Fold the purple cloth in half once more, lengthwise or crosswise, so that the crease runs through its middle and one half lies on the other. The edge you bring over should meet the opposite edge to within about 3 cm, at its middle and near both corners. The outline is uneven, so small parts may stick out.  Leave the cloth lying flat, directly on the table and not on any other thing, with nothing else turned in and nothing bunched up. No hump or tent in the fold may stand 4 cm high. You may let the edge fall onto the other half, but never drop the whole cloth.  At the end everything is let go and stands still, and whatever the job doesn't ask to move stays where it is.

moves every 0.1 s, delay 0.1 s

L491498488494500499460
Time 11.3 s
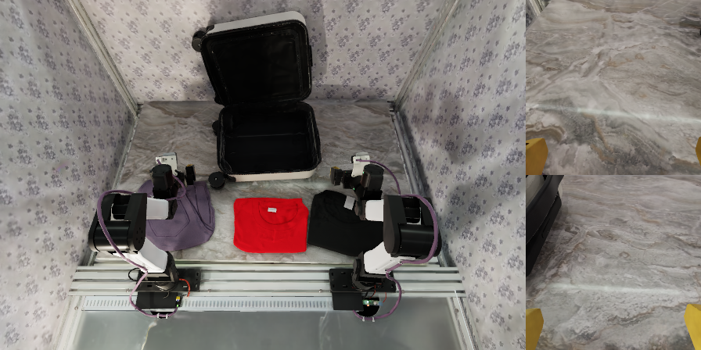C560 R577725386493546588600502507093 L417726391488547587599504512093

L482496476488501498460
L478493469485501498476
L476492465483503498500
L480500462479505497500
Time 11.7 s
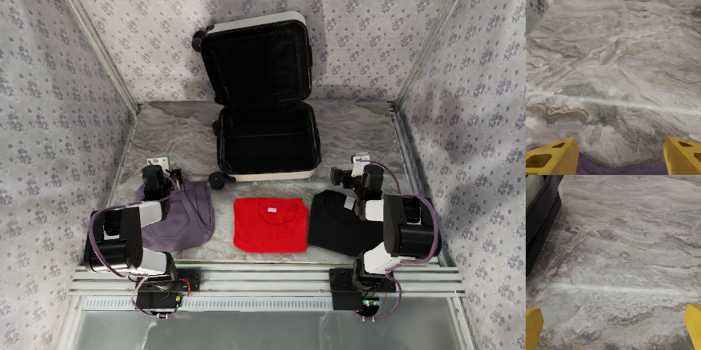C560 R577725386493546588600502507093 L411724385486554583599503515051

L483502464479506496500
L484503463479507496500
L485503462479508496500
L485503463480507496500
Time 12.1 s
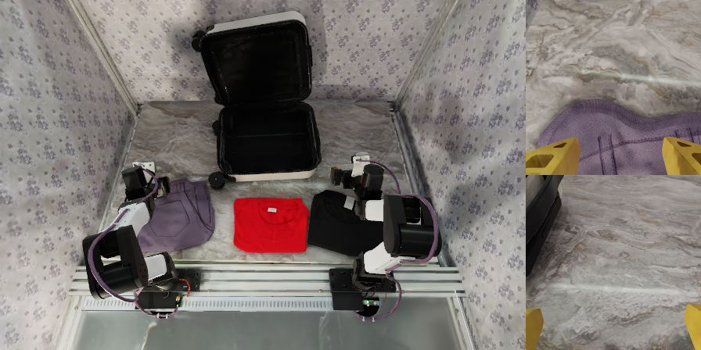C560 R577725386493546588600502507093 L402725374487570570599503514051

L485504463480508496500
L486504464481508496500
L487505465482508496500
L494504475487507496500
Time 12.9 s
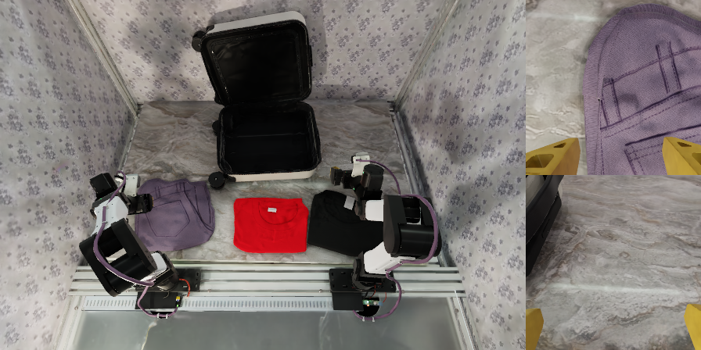C560 R577725386493546588600502507093 L390730357493588546599503510051

L497500489494505497500
L497499491495504497500
L497498491495503497500
L498498492496503497500
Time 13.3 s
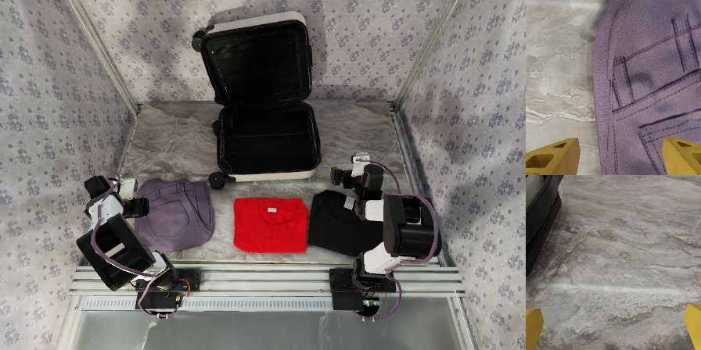C560 R577725386493546588600502507093 L388732353495592540600502508051

L498498493496503498500
L498498493496503498500
L499497495497502498500
L499496497498502498500
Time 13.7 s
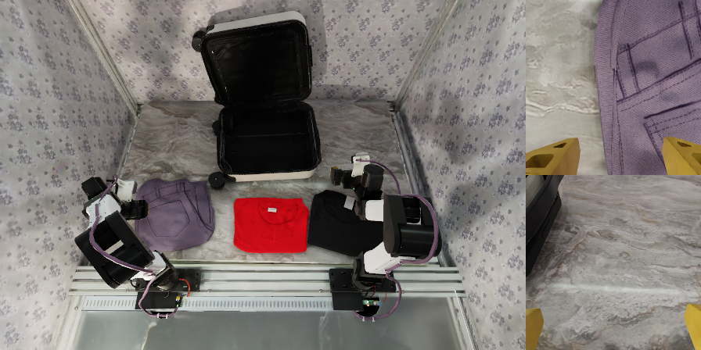C560 R577725386493546588600502507093 L387733351496593537600502506051

L499495498
L499495498
L500495498
L500495499
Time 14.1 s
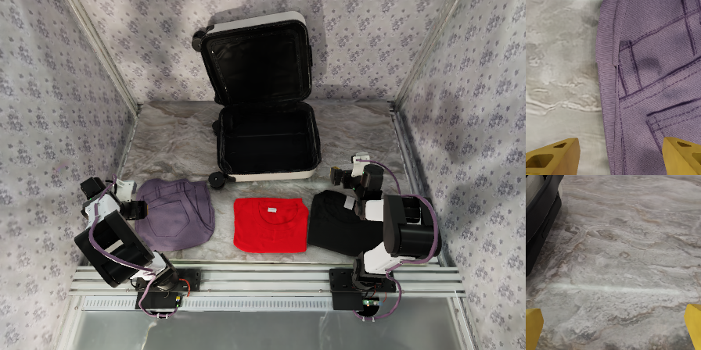C560 R577725386493546588600502507093 L386733351496593536600502506051

L501496499
L502498499
L503500499
L502500500
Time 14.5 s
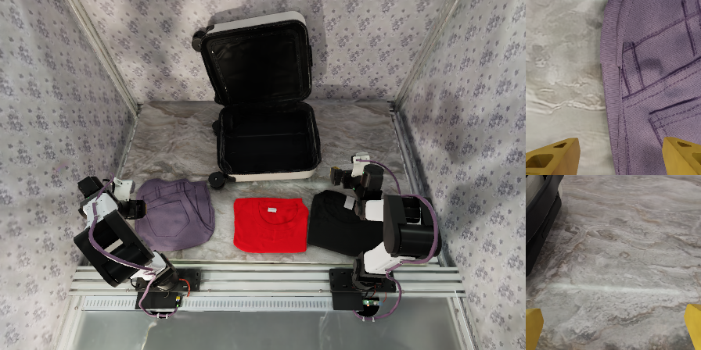C560 R577725386493546588600502507093 L386731351497593536600502505051

hold
hold
hold
L498507501
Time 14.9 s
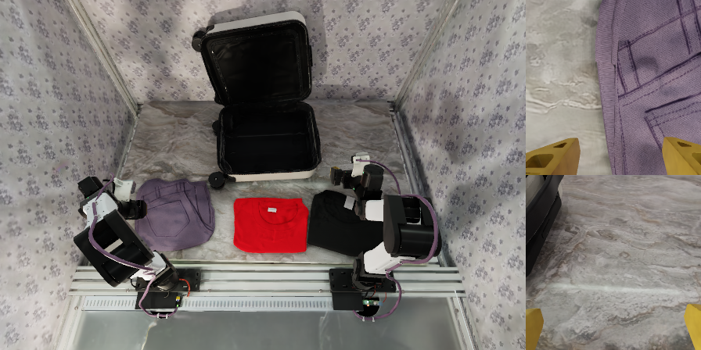C560 R577725386493546588600502507093 L386731350498593536600500505051

L497513501
L497518500
L497518501
L498515500
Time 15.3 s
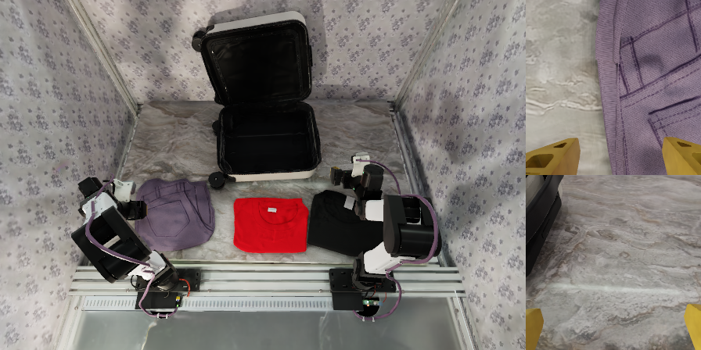C560 R577725386493546588600502507093 L386734350499594534600499505051

L500514499
L500514499
L501516499
L502517498
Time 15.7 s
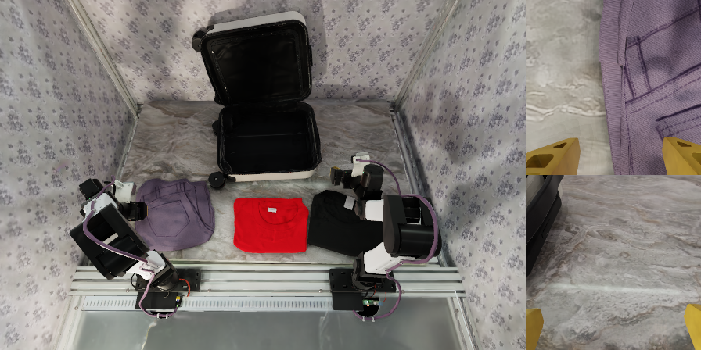C560 R577725386493546588600502507093 L385736351499594535600499505051

L502517498
L501514498501500501460
L501510498501500501460
L501508499501500501469
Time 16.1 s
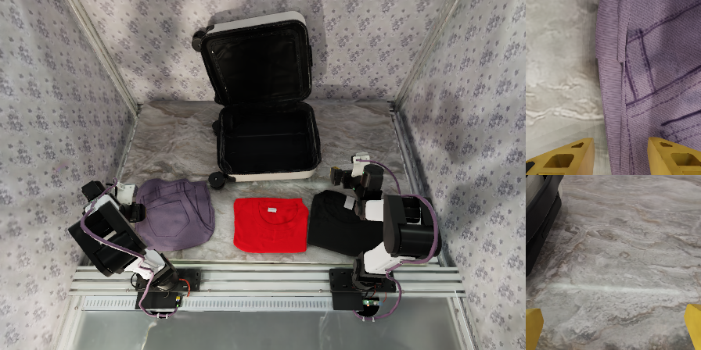C560 R577725386493546588600502507093 L385739351499594535600499505032

L504508498500500500488
L504508497500500500492
L504508497500500500492
L504507497500500500492
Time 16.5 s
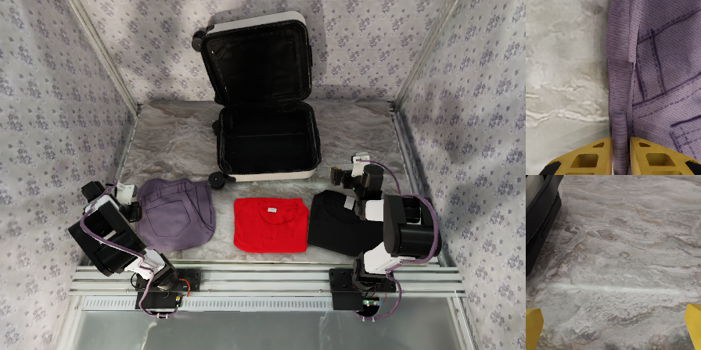C560 R577725386493546588600502507093 L385739351498593536600500505009

L504506497
L504506497
L504506497
L504506497
L504506497
L504506497
L504506497
L504506497
L504506497
L504506497
L504506497
L504506496
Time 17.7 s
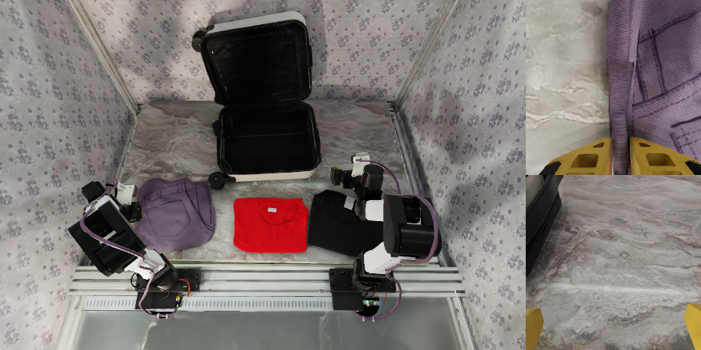C560 R577725386493546588600502507093 L384739351498593536600500505009

L504506496
L505488499
L506470502499500501492
L512449502499500503492
L516431502499500506492
L528428500498499507492
L535432498497497509492
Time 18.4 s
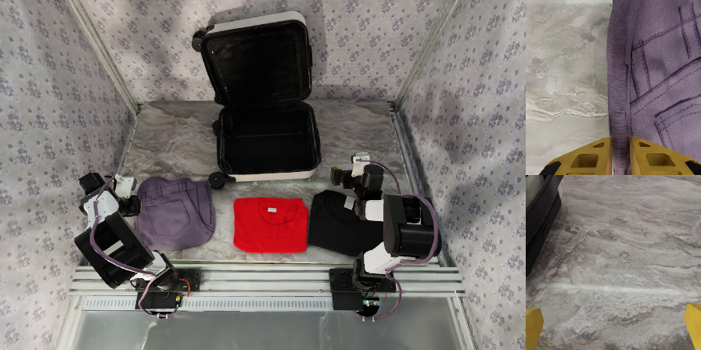C560 R577725386493546588600502507093 L388726353496593537600503501009

L537448495496494509492
L535460493497492509492
L532468492497491510492
L517477491498490508492
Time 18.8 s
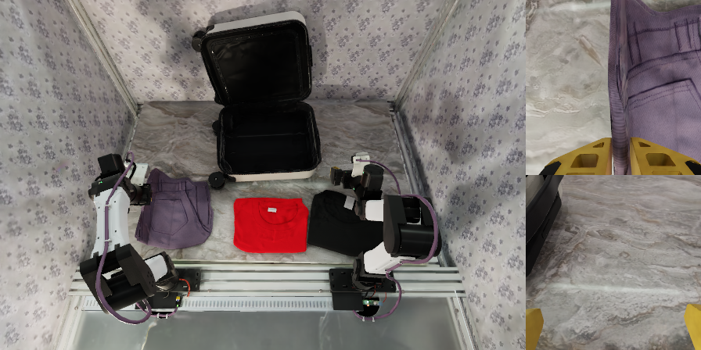C560 R577725386493546588600502507093 L403712355492593537599510497009

L518480492499490509492
L522483494500490511492
L532482496501492513492
L520481497502492510492
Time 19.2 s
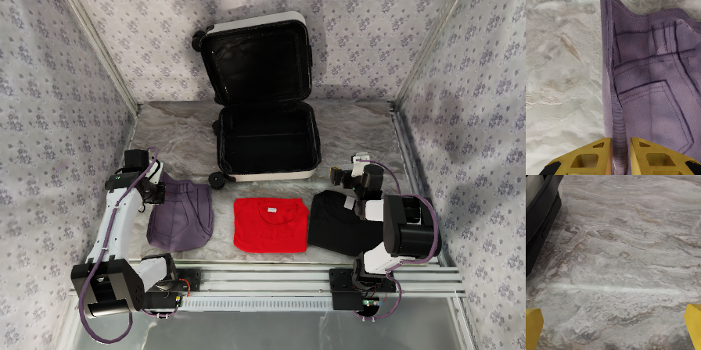C560 R577725386493546588600502507093 L414710354486593533599516496009

L515486497503489511492
L516492499503488512492
L527497501502491514492
L517494502504491511492
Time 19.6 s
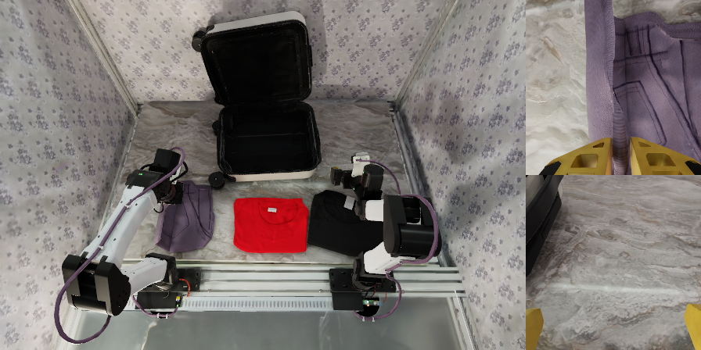C560 R577725386493546588600502507093 L425710353479592533597524495009

L513497503505490512492
L516502503505491512492
L524508503504492514492
L517504503504493511492
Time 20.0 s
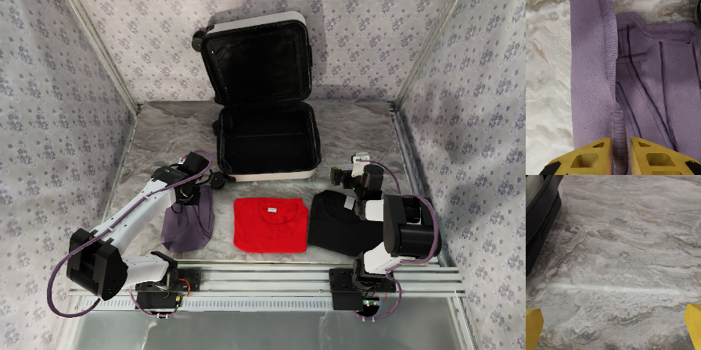C560 R577725386493546588600502507093 L434713354469589533594533497009

L516509504505493510492
L516514504505493509492
L517520504504494511492
L517520503503494508492
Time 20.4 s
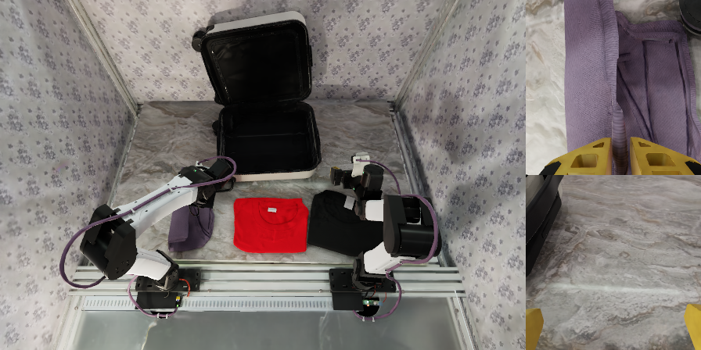C560 R577725386493546588600502507093 L441718354459585533590544498009

L512518503504494506492
L505510503505494506492
L503505504506496506492
L502502504506497507492
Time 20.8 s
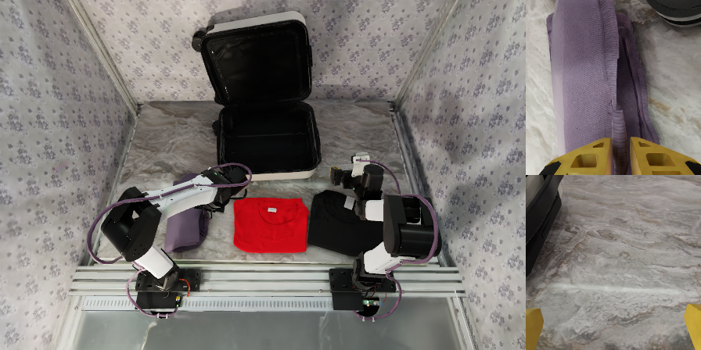C560 R577725386493546588600502507093 L447726354455584530588548500009

L501500504506498507492
L500498505506498508492
L499496506506499508492
L499496506507499508492
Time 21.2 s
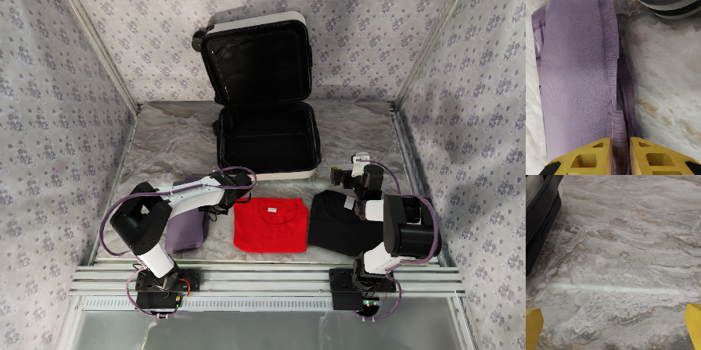C560 R577725386493546588600502507093 L448730353453583529587549500009

L499494507507499508492
L498491507507500507492
L497489508507500507492
L497487508507500506492
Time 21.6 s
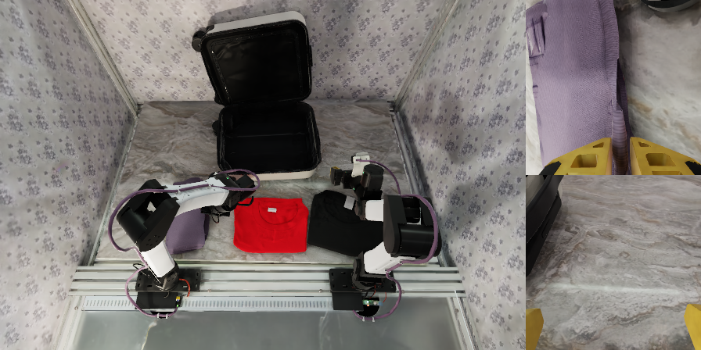C560 R577725386493546588600502507093 L449733353451582528586551500009

L497487508507500506492
L497487508507500506492
L497487508507500506492
L496488507506500506492
L494489505505501506492
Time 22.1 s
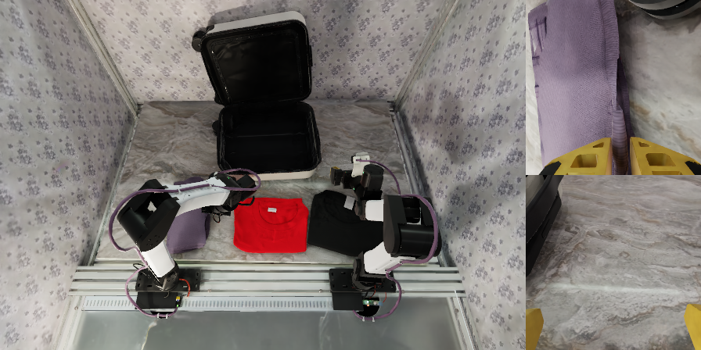C560 R577725386493546588600502507093 L450732354451582530586551503009

L493492503503501506492
L493495501501501505492
L495496501501501503492
L497498500
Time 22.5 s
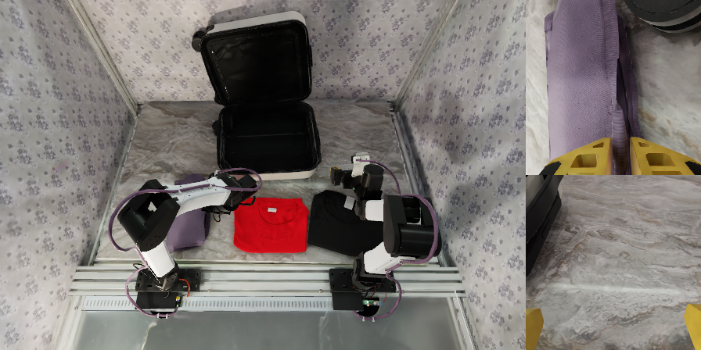C560 R577725386493546588600502507093 L449730355448579533584554504009

L498499499
hold
hold
hold
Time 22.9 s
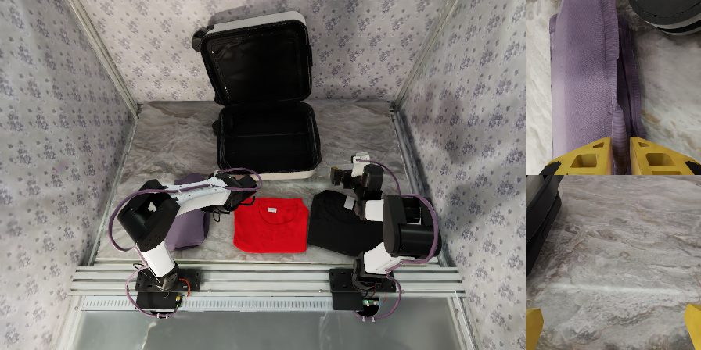C560 R577725386493546588600502507093 L449729355447578534583555504009

L499501499499500500532
L499501499499500500532
L500501498499500500523
L501502498
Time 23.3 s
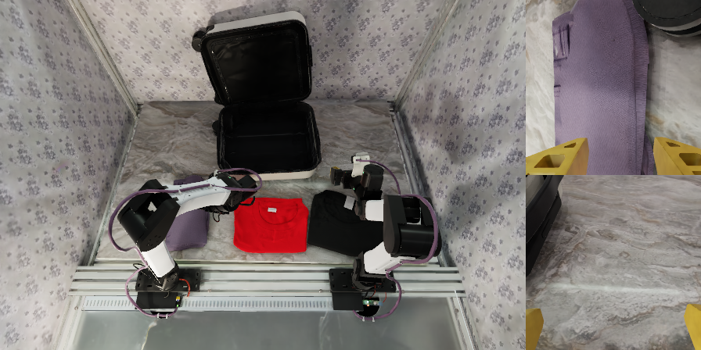C560 R577725386493546588600502507093 L448729355446577535583556505039

L502502498
L502503498
L507490499
L512477499
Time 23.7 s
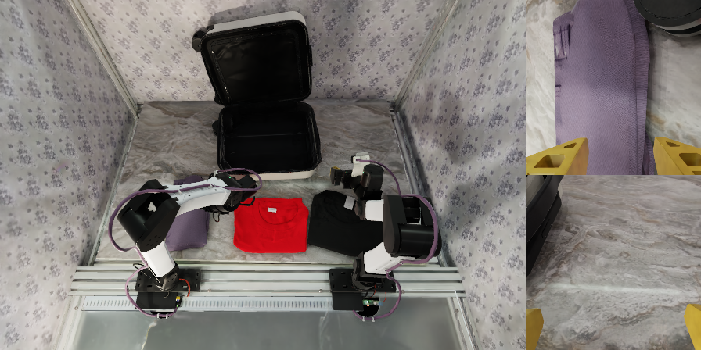C560 R577725386493546588600502507093 L448729355446577534582557504039

L513458500
L510446499
L502442495499498498500
L498441492498498499500
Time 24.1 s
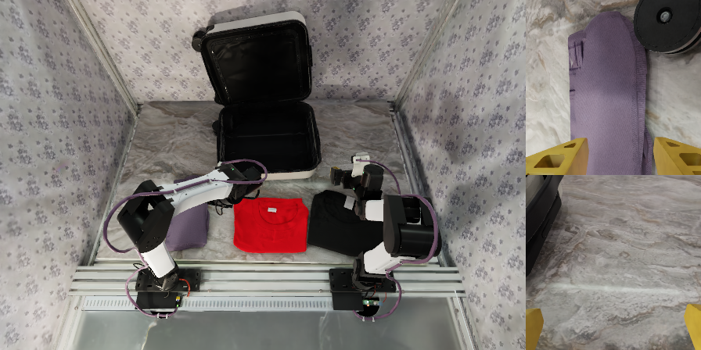C560 R577725386493546588600502507093 L452717357447577536583556503039

L496460491497498499500
L496479490497498500500
L496494490497498500500
L499498493498498499500
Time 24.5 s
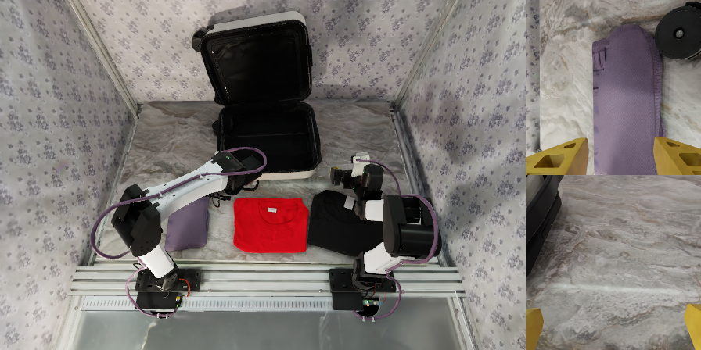C560 R577725386493546588600502507093 L452705357446577535582557503039

L501499496499498497500
L502499497500498497500
L503499498500498497500
L502498499501498497500
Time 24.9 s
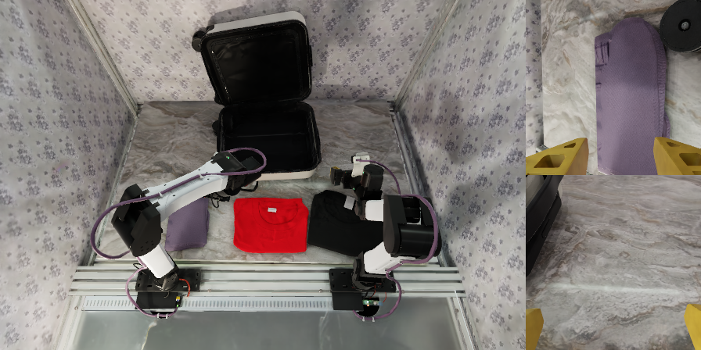C560 R577725386493546588600502507093 L451705356445577533582557503039

L502498500
L502498500
L501498501
hold
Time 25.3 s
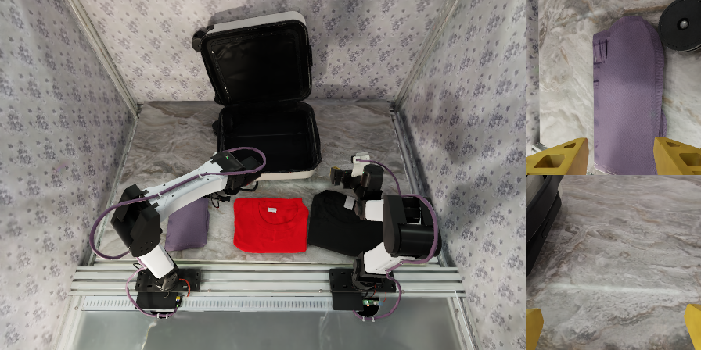C560 R577725386493546588600502507093 L452705355447578533583555504039

hold
hold
hold
hold
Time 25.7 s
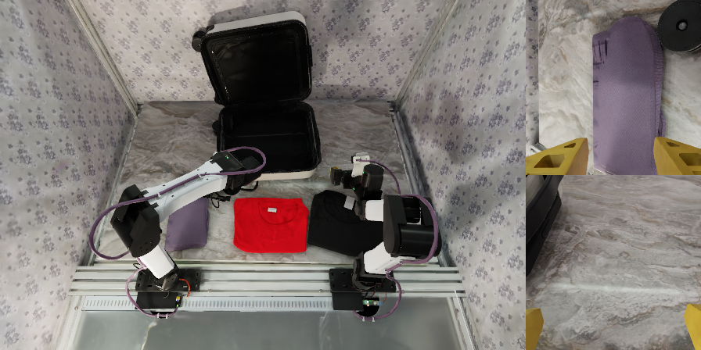C560 R577725386493546588600502507093 L452705355447578533583555504039

hold
hold
hold
hold
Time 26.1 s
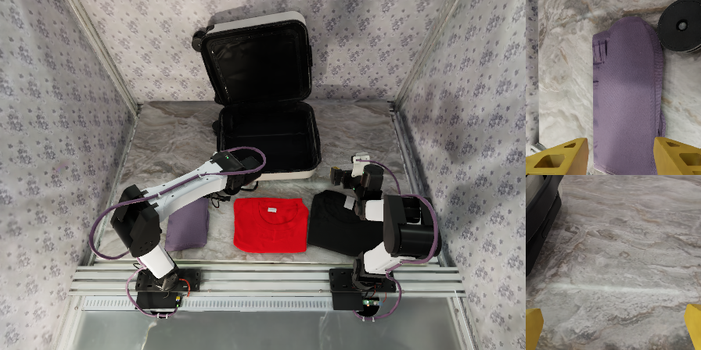C560 R577725386493546588600502507093 L452705355447578533583555504039

hold
hold
hold
hold
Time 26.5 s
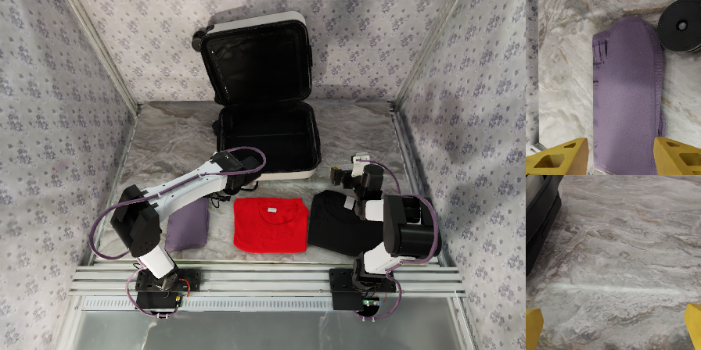C560 R577725386493547588600502507093 L452705355447578533583555504039

done
